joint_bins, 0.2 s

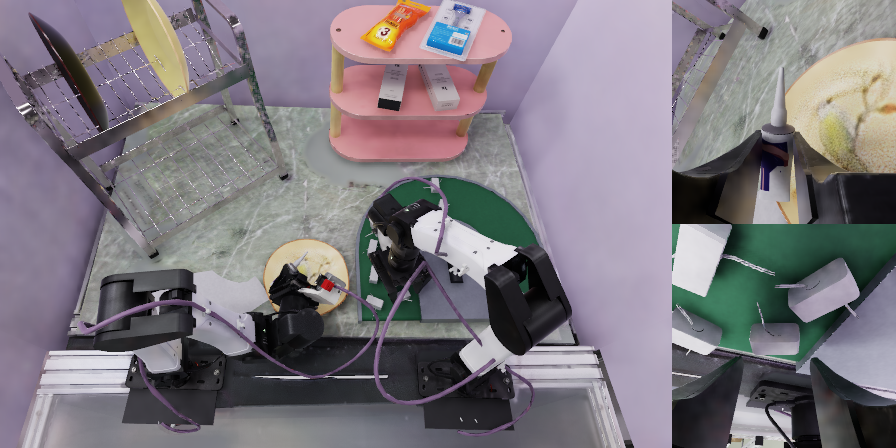R joints 34 90 58 -60 0 10, 176 -176 63, -3 -2 -100, 41 -91 1, 56. L joints -80 93 24 39 -72 13, 206 73 86, 98 -11 -16, -19 -74 -65, 26. Camera -175 -9 962, 50 -1 -87, 2 -100 3

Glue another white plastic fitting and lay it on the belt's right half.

128 130 124 135 128 128 164 128 128 128 128 128 128 0
